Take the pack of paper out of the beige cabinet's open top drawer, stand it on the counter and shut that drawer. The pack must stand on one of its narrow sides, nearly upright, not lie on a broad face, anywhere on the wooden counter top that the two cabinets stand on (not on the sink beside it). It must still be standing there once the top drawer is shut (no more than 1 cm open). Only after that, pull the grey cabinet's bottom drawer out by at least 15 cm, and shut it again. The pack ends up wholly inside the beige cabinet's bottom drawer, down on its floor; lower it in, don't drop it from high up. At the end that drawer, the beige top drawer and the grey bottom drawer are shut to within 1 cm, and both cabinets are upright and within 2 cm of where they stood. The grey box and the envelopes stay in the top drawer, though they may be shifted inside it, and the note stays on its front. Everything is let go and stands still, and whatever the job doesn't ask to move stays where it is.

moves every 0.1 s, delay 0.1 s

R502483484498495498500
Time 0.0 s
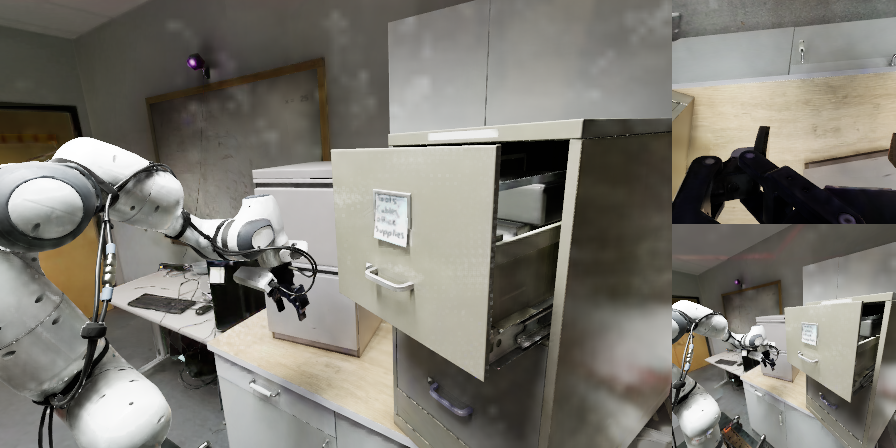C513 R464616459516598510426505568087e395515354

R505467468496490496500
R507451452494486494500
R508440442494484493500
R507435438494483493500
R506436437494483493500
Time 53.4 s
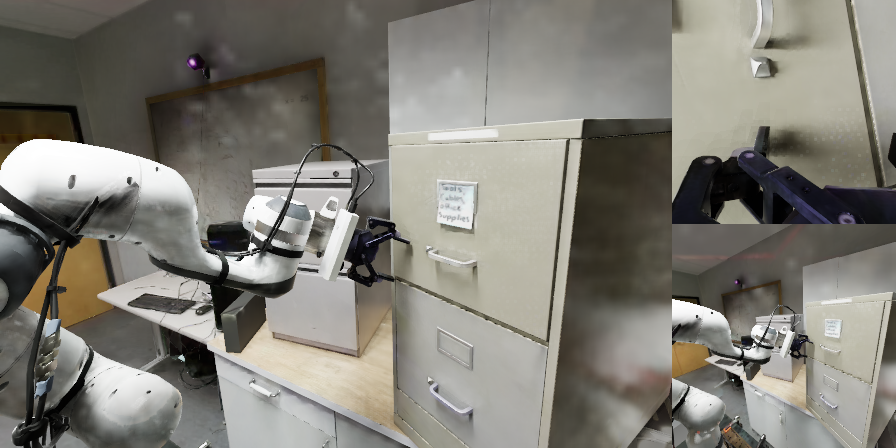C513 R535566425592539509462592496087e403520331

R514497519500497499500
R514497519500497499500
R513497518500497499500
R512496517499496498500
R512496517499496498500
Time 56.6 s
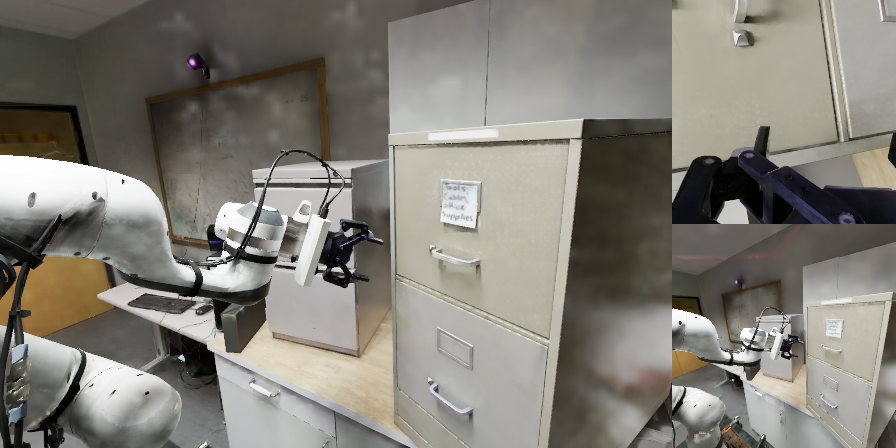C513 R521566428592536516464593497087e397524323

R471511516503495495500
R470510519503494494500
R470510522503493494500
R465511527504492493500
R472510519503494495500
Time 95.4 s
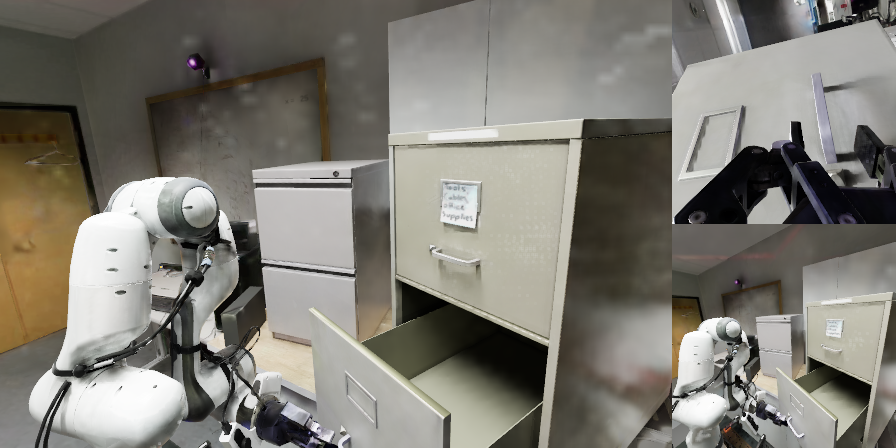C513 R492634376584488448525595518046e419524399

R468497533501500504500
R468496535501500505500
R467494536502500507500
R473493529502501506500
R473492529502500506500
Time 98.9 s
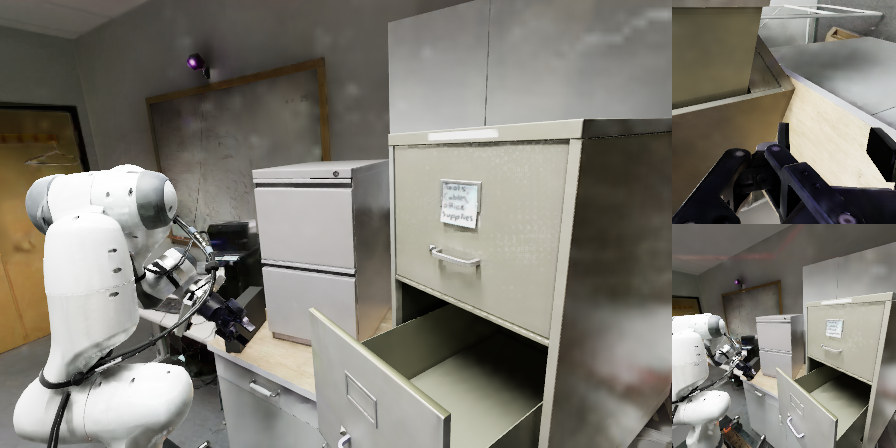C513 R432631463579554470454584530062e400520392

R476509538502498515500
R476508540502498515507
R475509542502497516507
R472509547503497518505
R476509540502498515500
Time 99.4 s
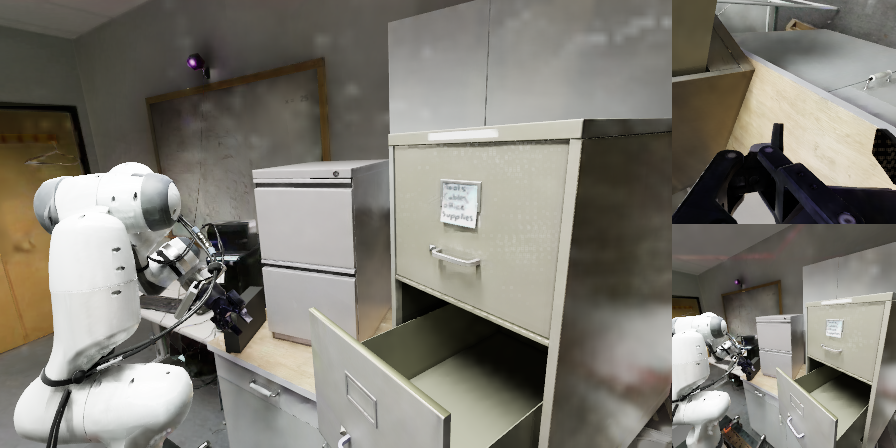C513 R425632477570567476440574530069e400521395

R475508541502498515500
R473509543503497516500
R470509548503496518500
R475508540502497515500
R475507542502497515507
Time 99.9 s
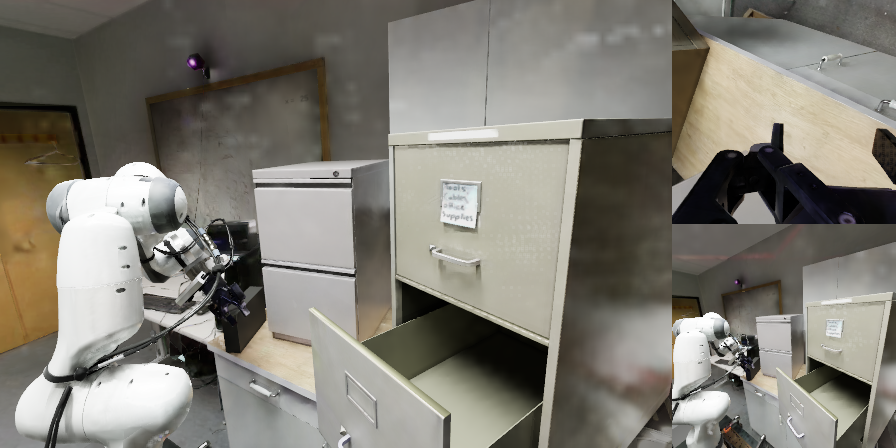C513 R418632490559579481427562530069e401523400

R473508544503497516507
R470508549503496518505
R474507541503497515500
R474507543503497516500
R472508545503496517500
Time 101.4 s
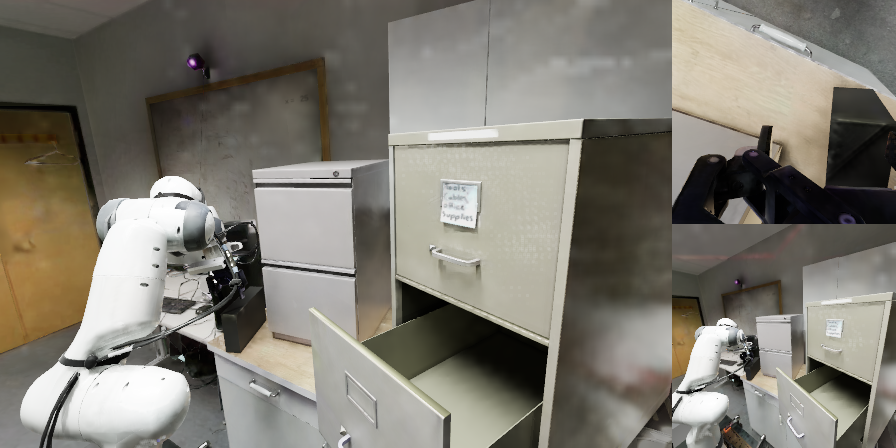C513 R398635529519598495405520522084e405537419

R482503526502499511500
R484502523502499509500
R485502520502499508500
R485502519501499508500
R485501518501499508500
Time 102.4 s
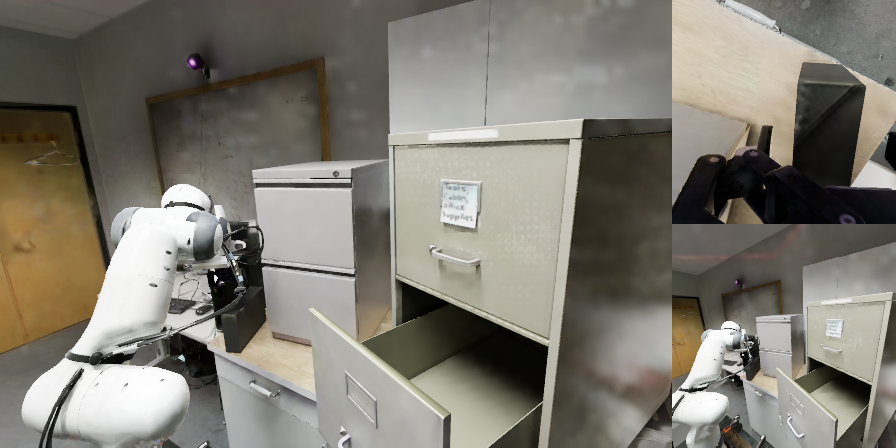C513 R393636539509600498402510519084e407543424

R490500507500500505500
R490500506500501505500
R493500505500501504500
R496500503
hold
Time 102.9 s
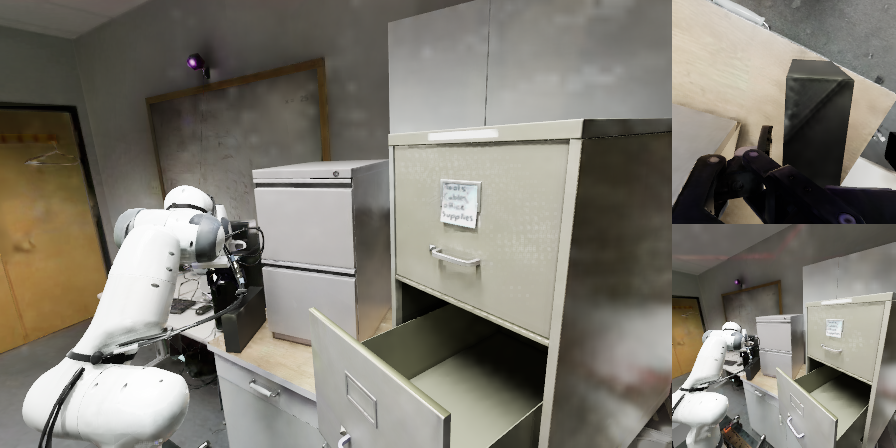C513 R391636540505600499402506520084e408544425

hold
hold
R500500498
R501500497
R501500497
R501499498
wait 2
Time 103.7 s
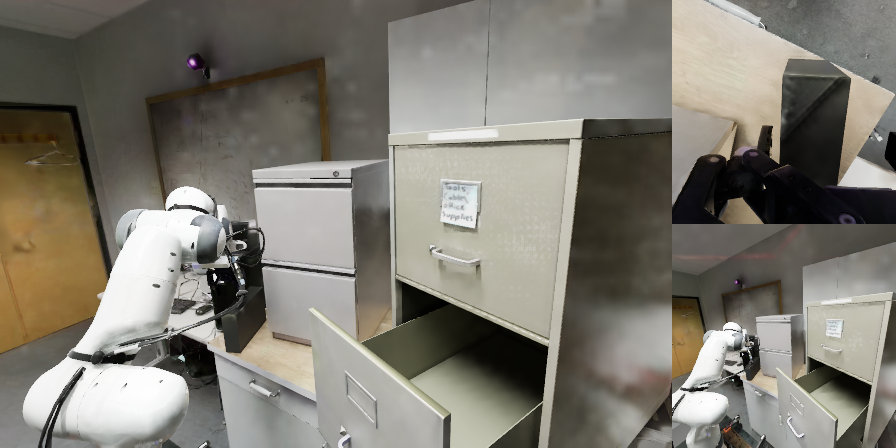C513 R391636541504600499402505520084e408545426

R504506512502499500500
R507514525505499500500
R508514525505499500500
R510520535507499500500
R512524543509499500500
R510520538508499500500
R511522540508499499500
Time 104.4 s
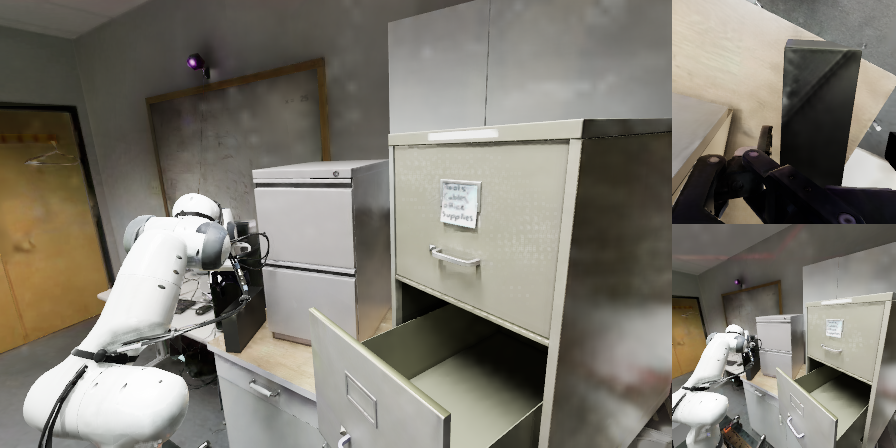C513 R393641548502600502402502520084e409550430

R511522540508499499500
R509518536508499499500
R508521531507499498500
R506521525507499498500
R505521522506499497500
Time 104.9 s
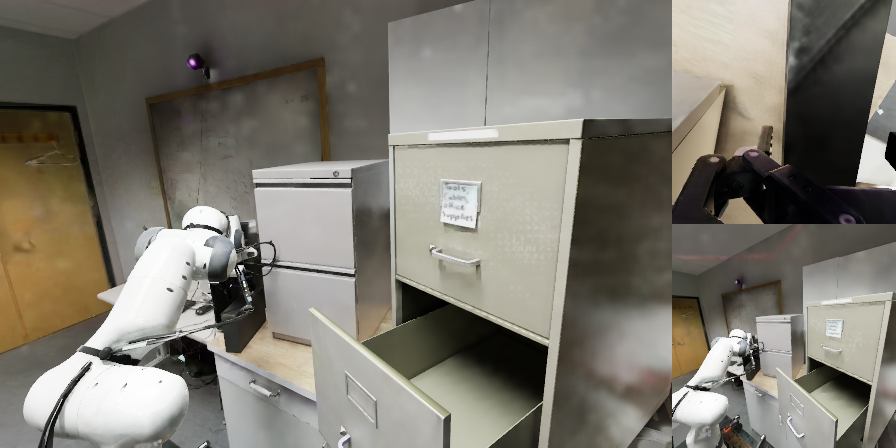C513 R395647556501600507402499520084e410558434

R504515518506499497500
R504513516505499497500
R503511514505499497500
R503511514505499497500
R503512513505499497500
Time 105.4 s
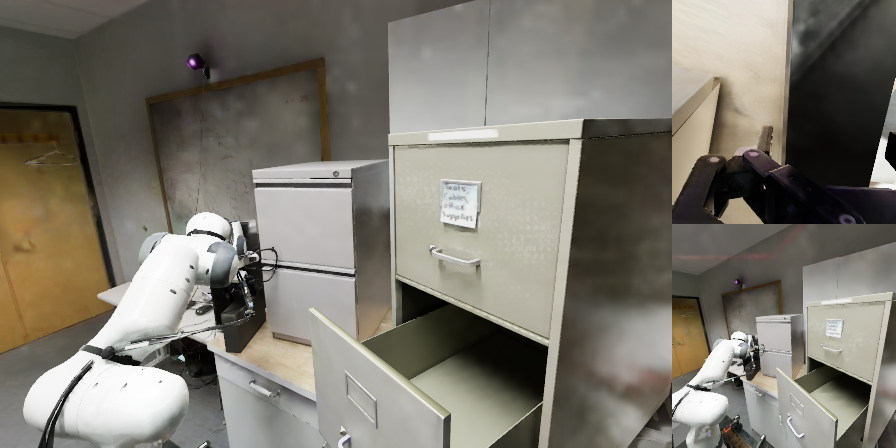C513 R396653559500600509402499519084e410562436

R503512513505499497500
R503512513505499497500
R504510512505499497500
R503507511504500497500
R503505510504500497500
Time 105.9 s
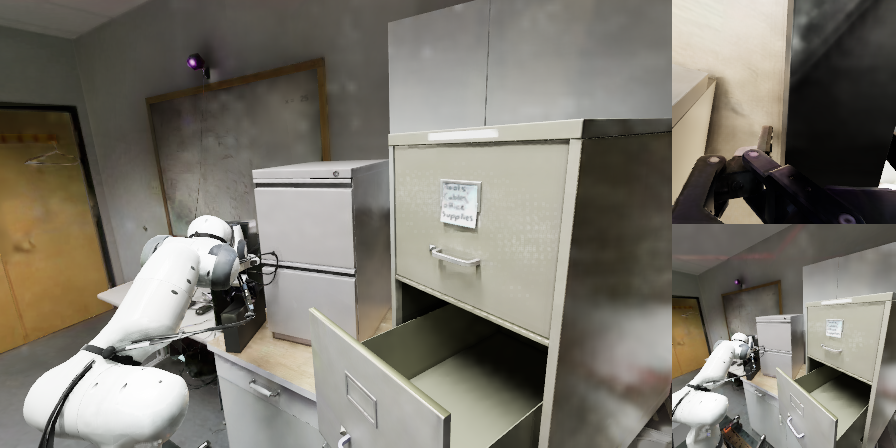C513 R396657560500599510402498519084e410564437

R503503510504500497500
R503502510504500497500
R503502510504500497500
R503502510504500497500
R502503508503500497500
R501502505
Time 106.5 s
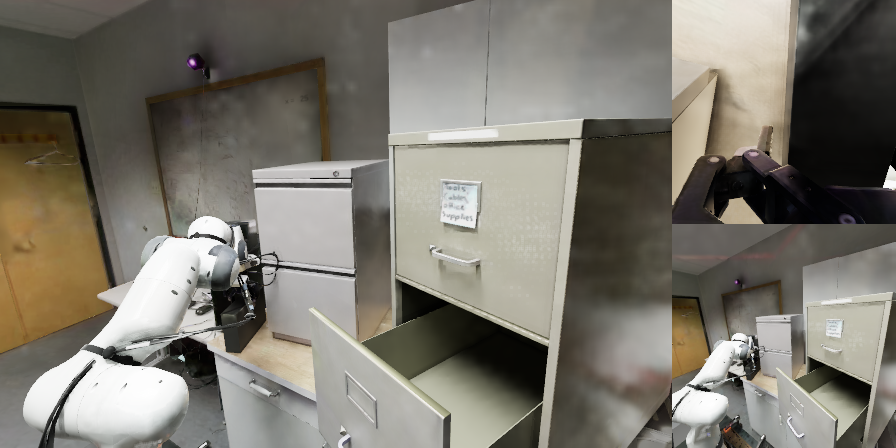C513 R397657561502599512402499518084e410565437

R500501503
hold
hold
hold
hold
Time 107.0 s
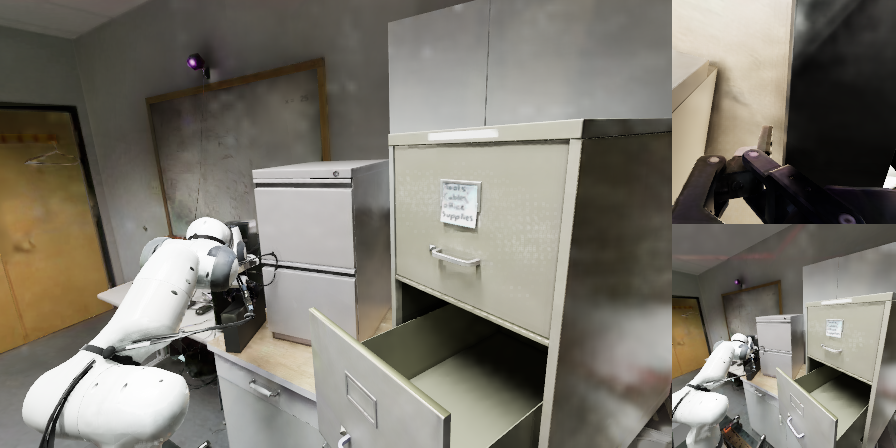C513 R397658563503599514402501519084e409565438

hold
hold
R500500499500500500460
R500500499500500500460
R500500499500500500460
R500500499500500500460
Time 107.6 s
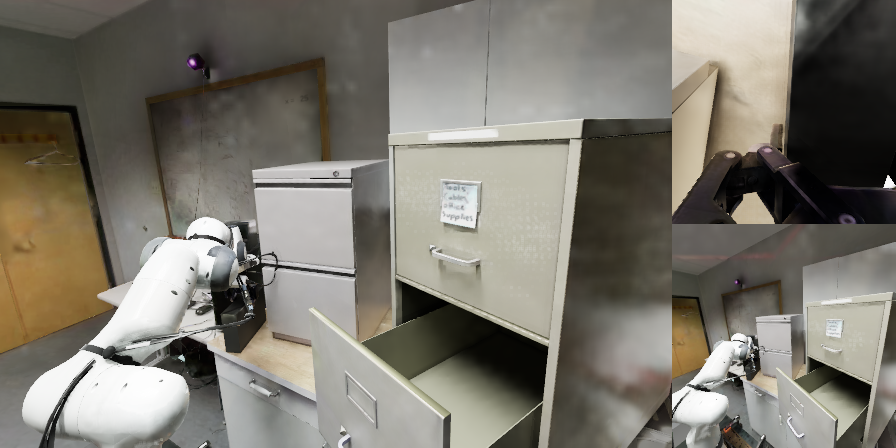C513 R397657563503599514402501519066e409565438

R500501499500500500460
R501502499500500500460
R500502499500500501460
R500502499500500501460
R500502499500500501460
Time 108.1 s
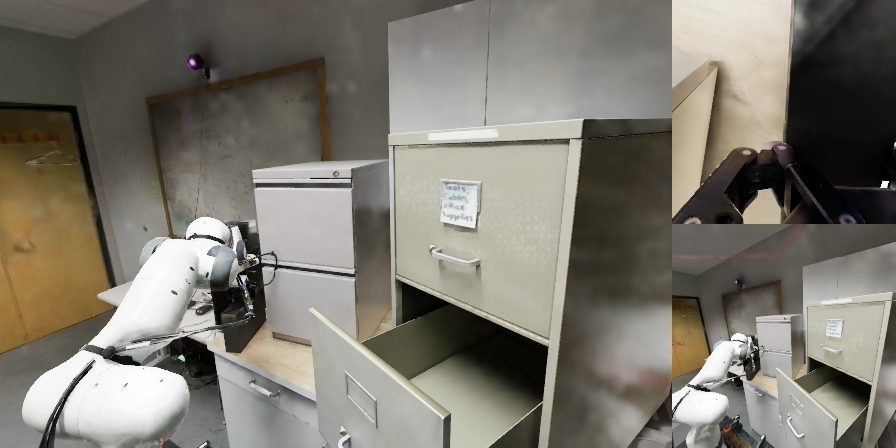C513 R397657563503599514402501519055e409565438

R500502499
R500502499
R500502499
R500502499
R500484496
R499466493500501501490
R495449483
R491431473
R490432475
R486419464
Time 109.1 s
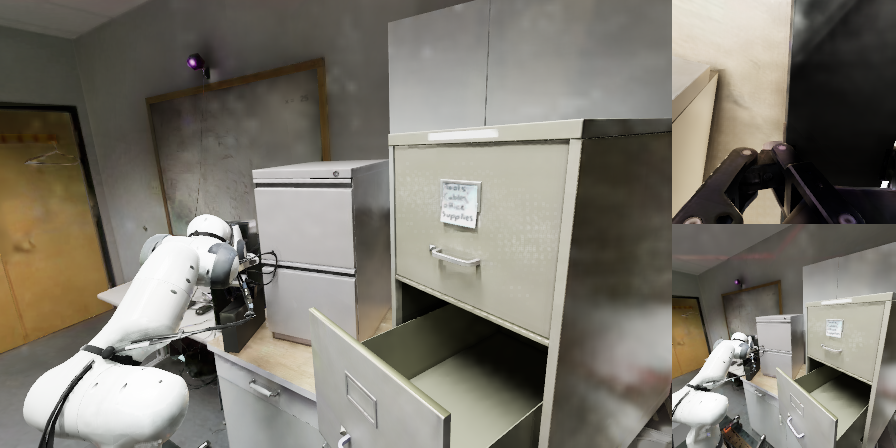C513 R396654561502599513402499520055e410562436

R489430468
R486424457
R490437464
R493447471
R497456479
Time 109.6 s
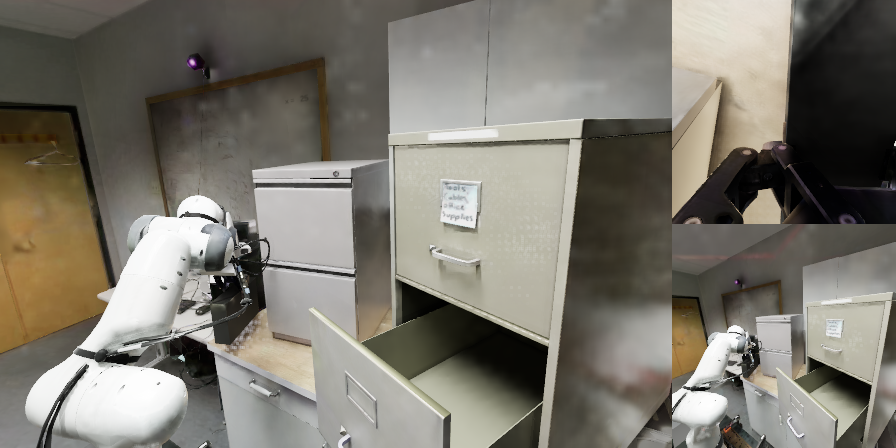C513 R392641553502599514402499520055e411549429

R498463485
R498465489
R498466493
R498468496
R499475499
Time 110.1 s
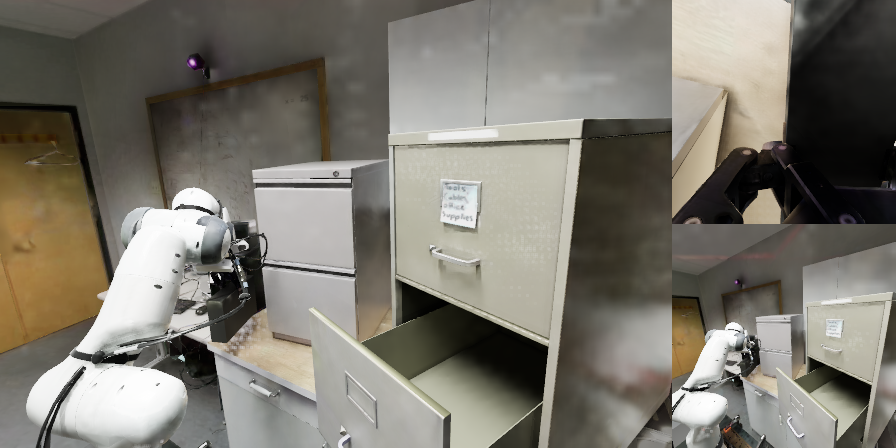C513 R391636548502599513402500520055e411544425

R500486501
R501497502
R501505503
R501508503
R500506504
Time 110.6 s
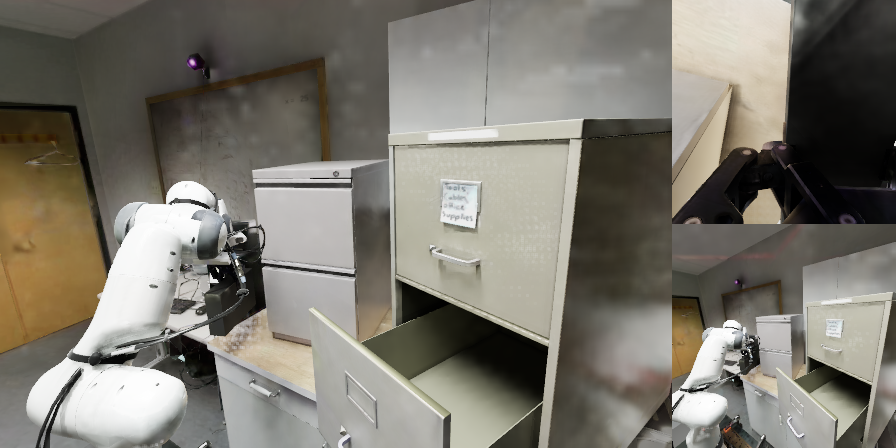C513 R391629547503599514402500520055e410541422

R500503506
R499501507
R499500507
R499499507
R499499507
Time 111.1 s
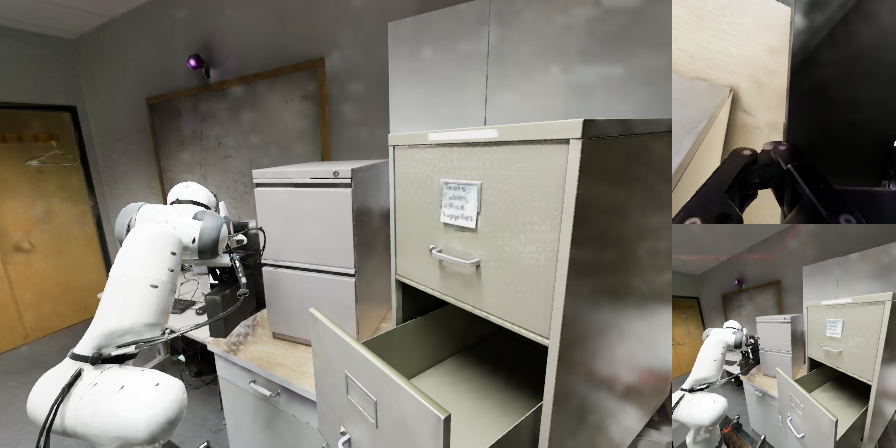C513 R392631547503599513402500520055e411541423

R499499507
R499499505
R499500503
hold
hold
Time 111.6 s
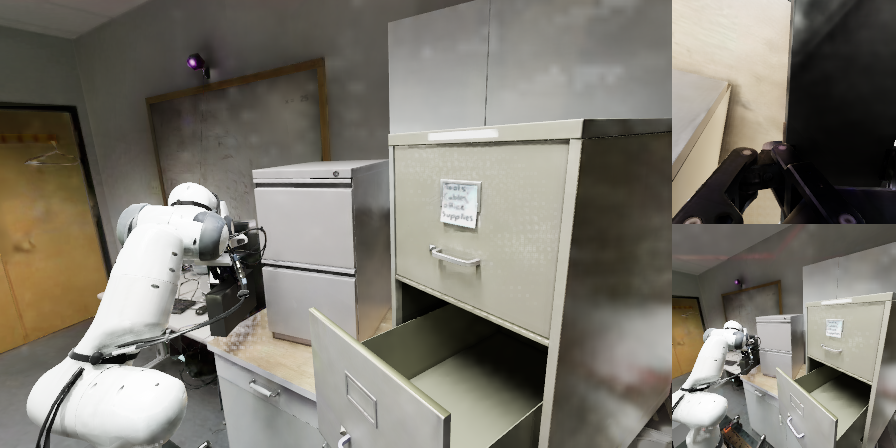C513 R392631548502599514402499520055e411542423

hold
hold
hold
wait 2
R499482483500492499490
R496465467500484499490
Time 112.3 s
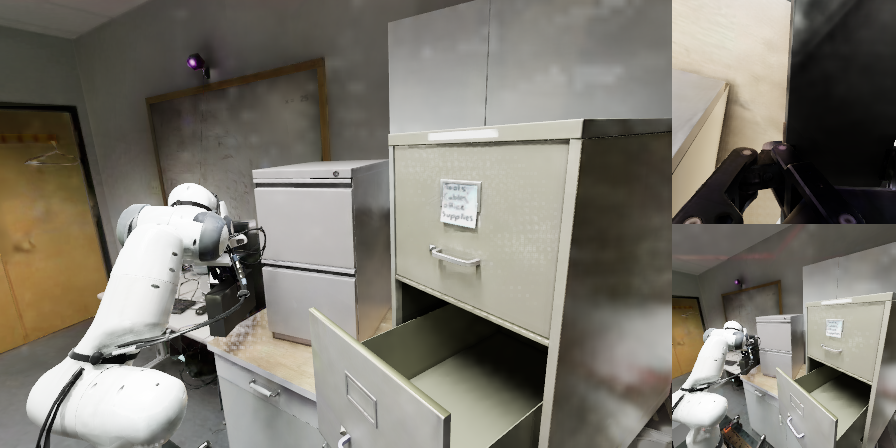C513 R391631548502599514402499520055e410542424

R500450452499480499490
R506441437499479499490
R509456443498485498490
R519461437497487498490
R525466435496488498490
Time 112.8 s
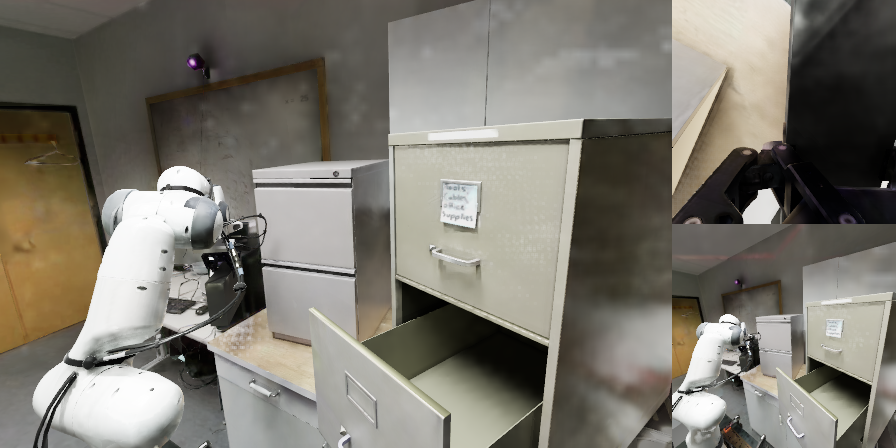C513 R390616541498599517400499497055e412533414

R530471437496489499490
R535472440497492498490
R536474445498494498490
R527482455498496499490
R526483457498497499490
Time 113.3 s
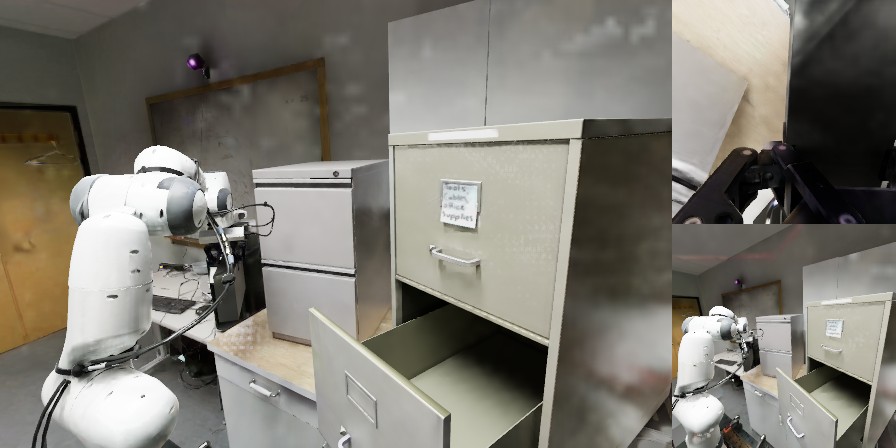C513 R401603526497599516402500482055e411522397

R527483457498497499490
R531480456498497500490
R529482461
R531480460498498500490
R532479460498498500490
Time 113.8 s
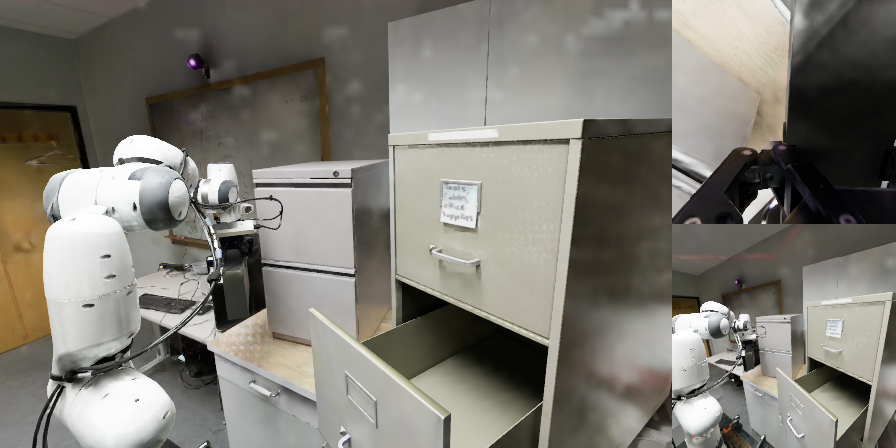C513 R409597516497599515403501476055e408518387

R534478458498497500490
R529482463
R530481462499498500490
R530480461499498501490
R533478458499498501490
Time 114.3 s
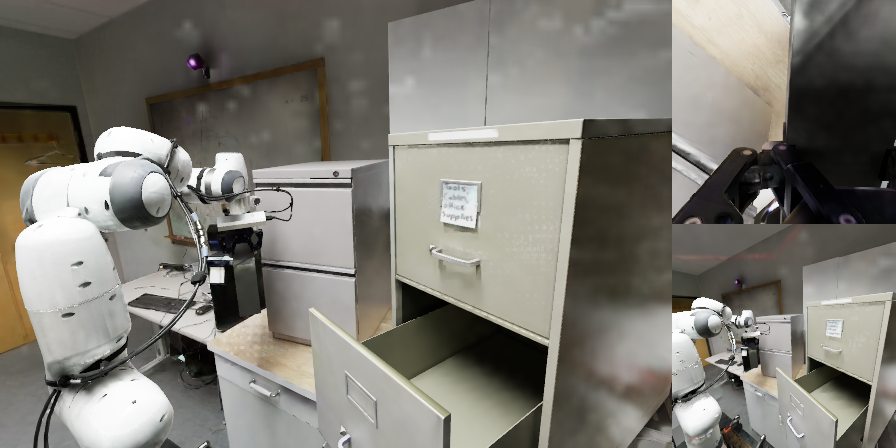C513 R420590507497599514405501470055e405516379

R528481463
R529480463499499501490
R529480463499498501490
R531479461499497502490
R527482466
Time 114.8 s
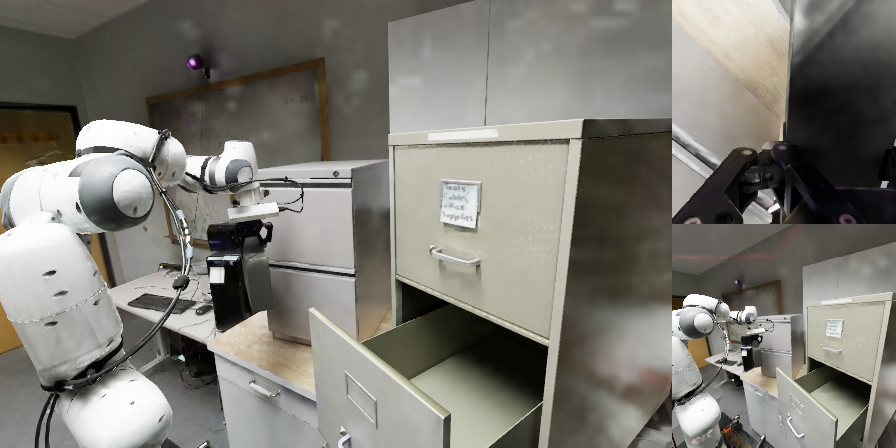C513 R431582498497599513406502465055e403515373

R528481465500499502490
R528481465500498502490
R530479462500497502490
R525482467
R526481467500499502490
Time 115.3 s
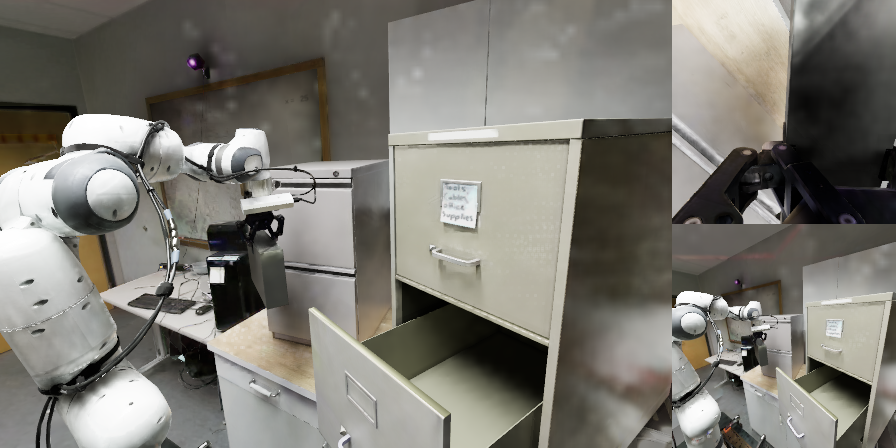C513 R442575488497599513409502459055e401514368

R526480467500498503490
R529478465500497503490
R525480471500498503490
R526478471500499503490
R527477471500498503490
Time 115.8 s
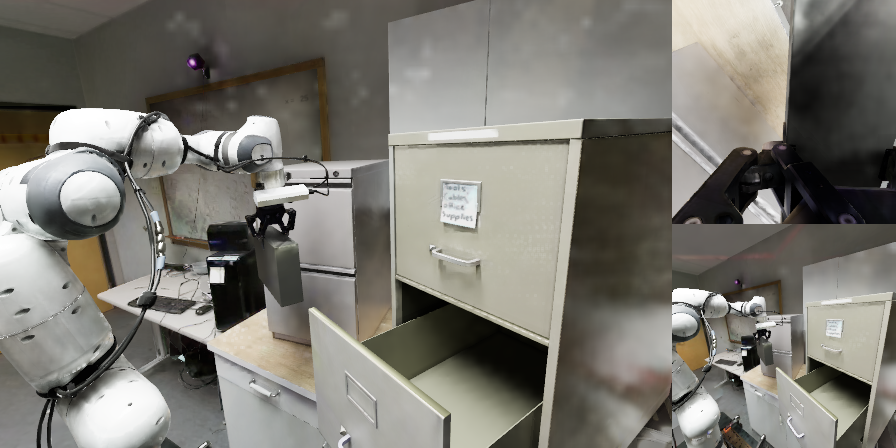C513 R451570479497599512411502455055e400514364

R530475469500498503490
R526479474
R527479472500499502490
R528480470500498502490
R531479466
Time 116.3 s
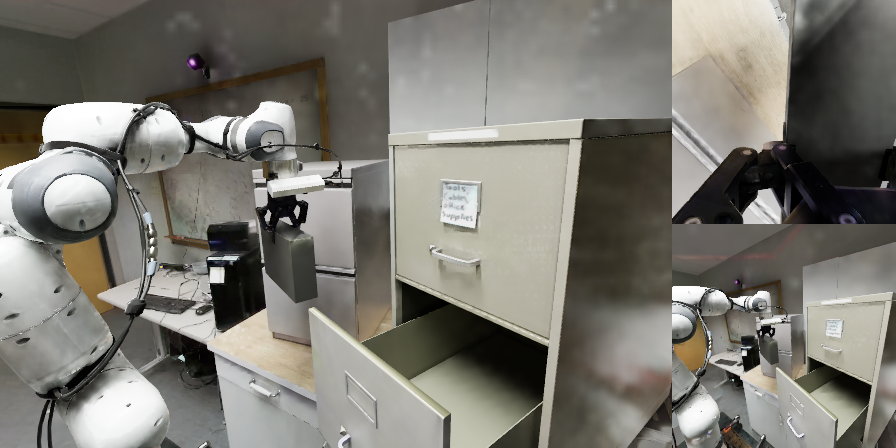C513 R461563469495599513413502451055e401514361

R526482471499499501490
R528482469
R528483468499499501490
R531483464
R526486470
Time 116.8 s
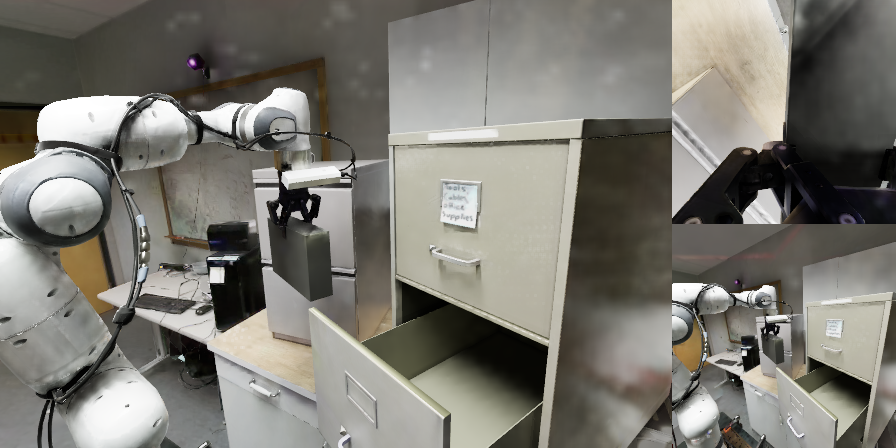C513 R471557459494599512415501448055e402514359

R527486468499500501490
R527487466
R530486463e501500502
R525488469499500501490e501500503
R526489467
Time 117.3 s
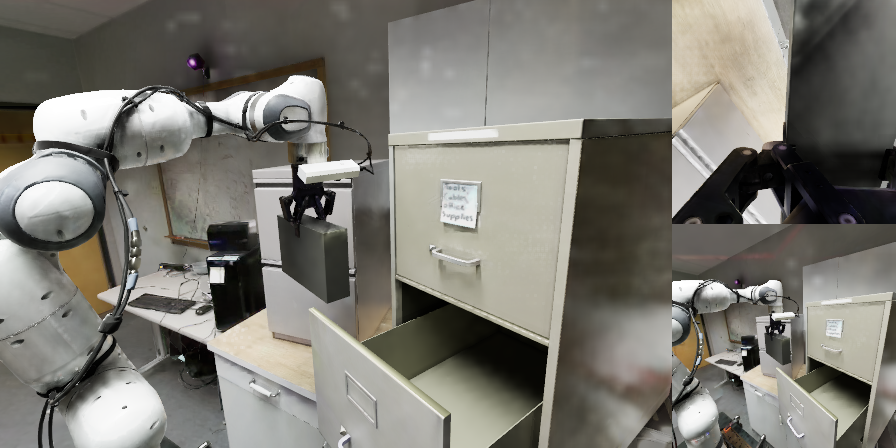C513 R481554447493599512416501446055e403514358

R525490466
R527490463
R523491468
R525492466
R526492464
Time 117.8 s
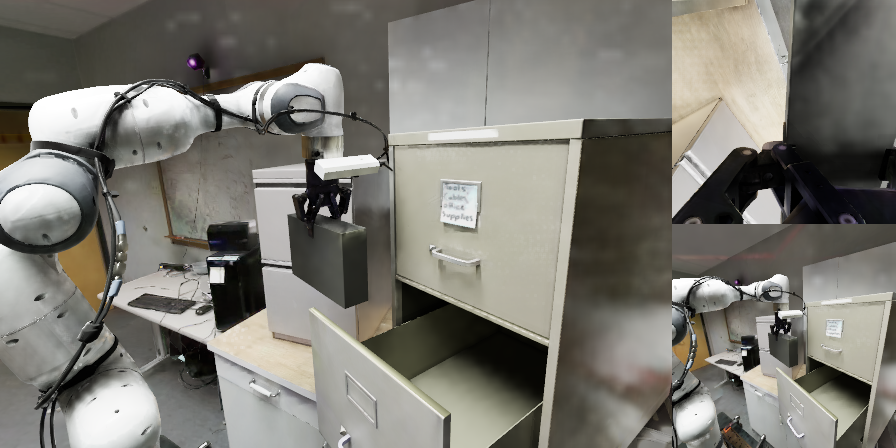C513 R490551436493599512416501445055e403514358

R528492461
R524493467
R526493467
R527493466
R530493463
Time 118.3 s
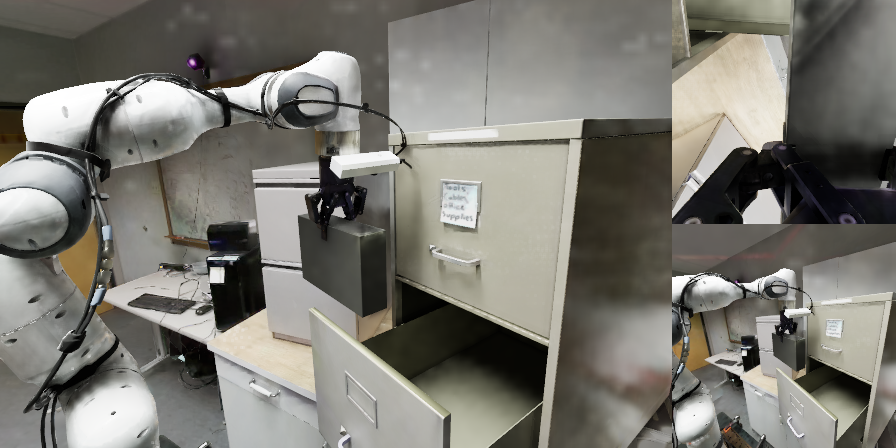C513 R498550423494599512416502445055e404514357

R526494469
R528494468
R529494467
R531493464
R527494469
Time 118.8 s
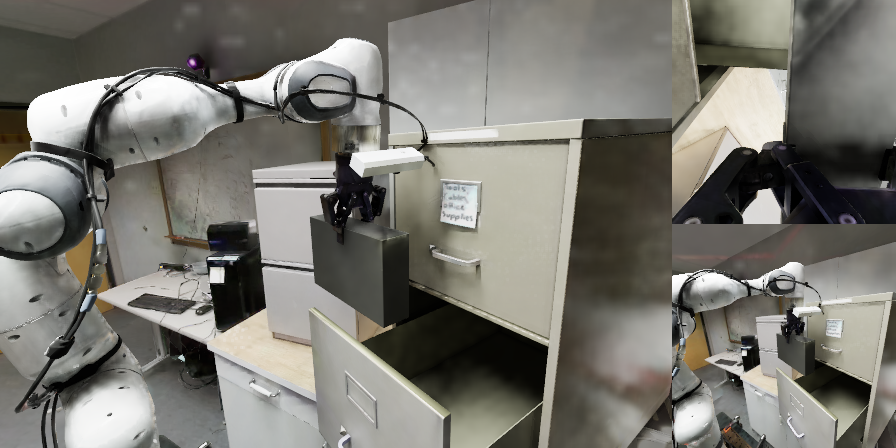C513 R507548411494599513416502445055e407514357

R528494468
R529494467
R531493463
R526494470
R527499469
